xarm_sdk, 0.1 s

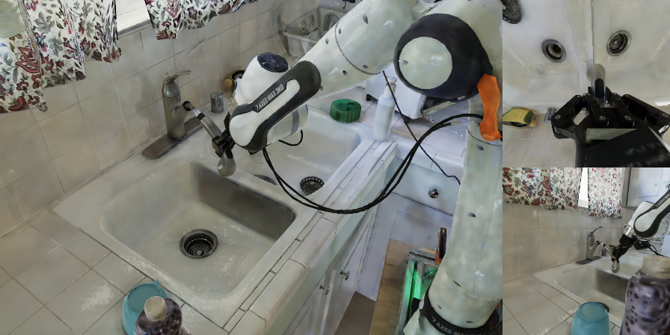R 616 -234 66, 44 -15 -88, 33 95 0, 35. Camera 194 579 733, 30 -72 -62, -92 -39 0
arm.set_servo_cartesian([615.7, -234.2, 66.2, 179.9, 27.8, 160.9])
arm.set_gripper_position(334)

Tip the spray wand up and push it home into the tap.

arm.set_servo_cartesian([598.8, -227.6, 111.2, 180.3, 16.9, 161.1])
arm.set_gripper_position(2)
